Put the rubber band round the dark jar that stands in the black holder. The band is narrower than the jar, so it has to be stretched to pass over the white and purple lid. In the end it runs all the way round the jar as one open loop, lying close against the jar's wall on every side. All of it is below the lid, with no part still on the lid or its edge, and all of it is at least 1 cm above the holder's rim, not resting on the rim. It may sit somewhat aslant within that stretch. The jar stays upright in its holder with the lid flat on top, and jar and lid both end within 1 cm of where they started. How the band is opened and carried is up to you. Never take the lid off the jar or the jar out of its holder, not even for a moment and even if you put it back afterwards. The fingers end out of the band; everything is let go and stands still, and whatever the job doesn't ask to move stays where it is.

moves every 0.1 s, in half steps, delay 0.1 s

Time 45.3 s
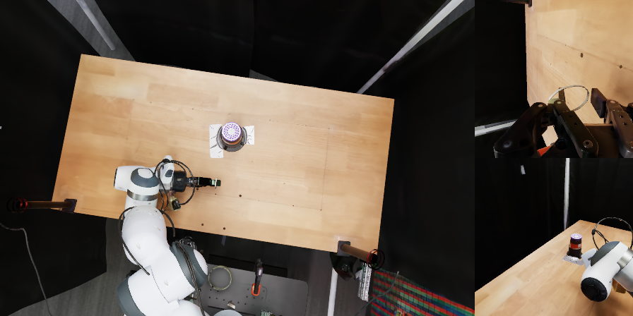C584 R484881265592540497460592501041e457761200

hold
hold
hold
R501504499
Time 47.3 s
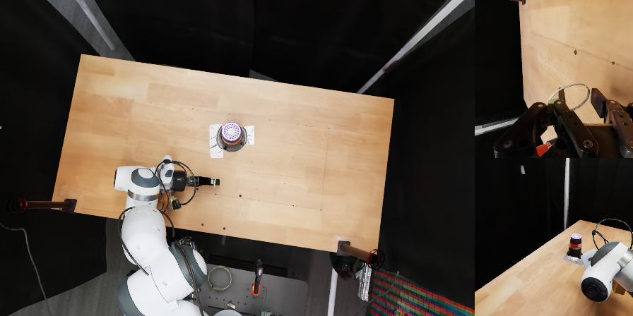C584 R483885266589545498455589502041e457761200

R508492488496502519500
R507486487496500516500
R505484486496500513500
R504486484496498513500
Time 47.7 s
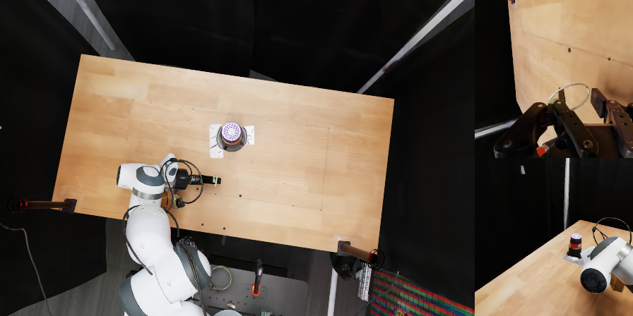C584 R483885267587550498450587503041e459759200

R504488481495498511500
R504488481496498510500
R505486483495500509500
R504486484496500507500
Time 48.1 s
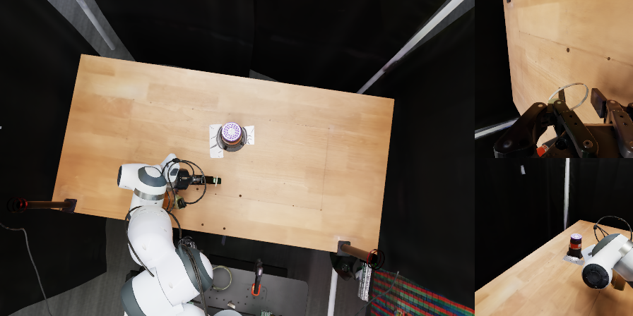C584 R483885267585552498448585503041e460757199

R504488487497500506500
R503490491
R501496493
hold
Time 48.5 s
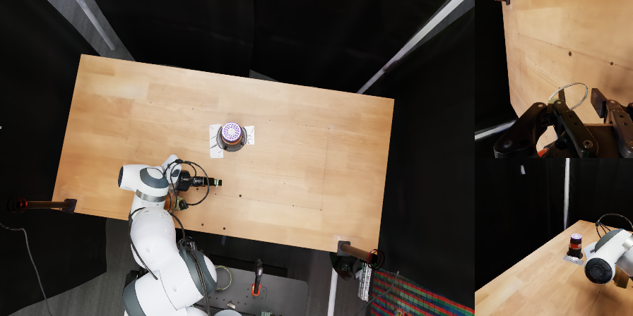C584 R484883265584555498445584502041e462755198

hold
R500504503
R500504506
R500502506
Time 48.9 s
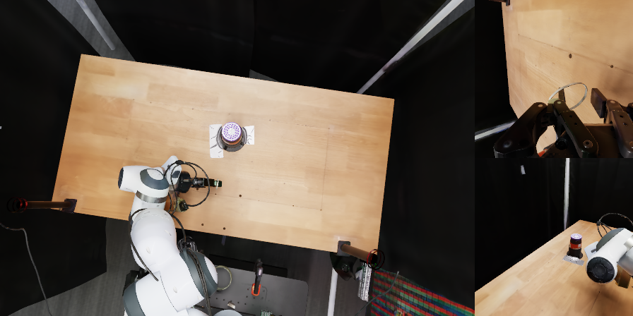C584 R484883264584555498445584502041e463754198

R500502506
R500502506
R500502506
R500502506
R500502506
R500502506
R500502506
R500502506
R500504506
R500504503
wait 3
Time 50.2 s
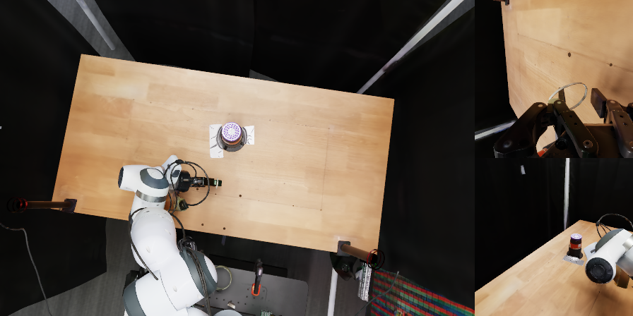C584 R484884265584555498445584502041e462755198

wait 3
R501496499500500500500
R501496499500500503500
hold
R500496500500500506500
R500496500500500506468
R499496499500500506468
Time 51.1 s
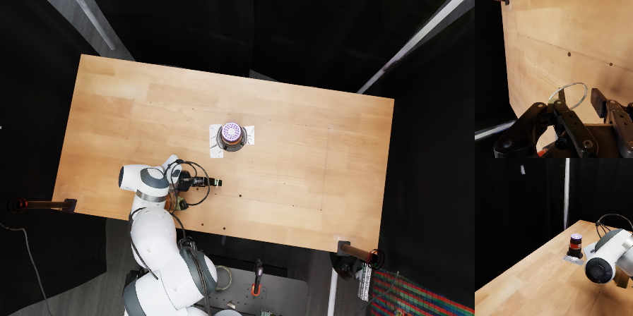C584 R484884265583555498445583502032e463755198

R500496497499500504471
R501498496499500504481
R501500493497498503490
R501500490
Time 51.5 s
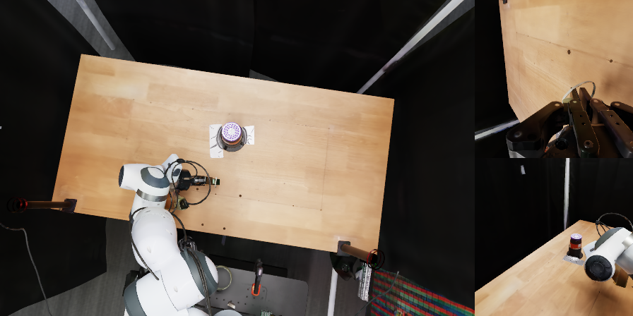C584 R484883266583556498444583502008e463754198

R501500490
R500500494
hold
hold
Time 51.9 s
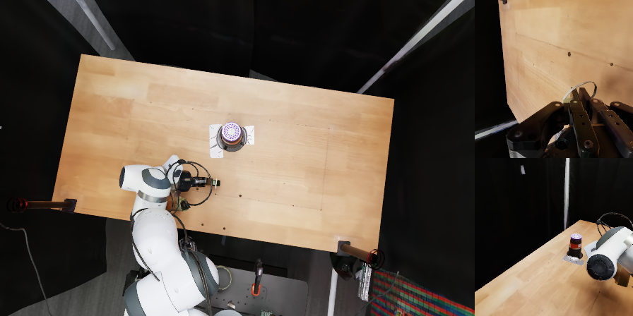C584 R484883265582557498443582501008e463754197

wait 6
R500490500500502494500
R500480500501502487500
R500452500501502473500
R499424501500500462500
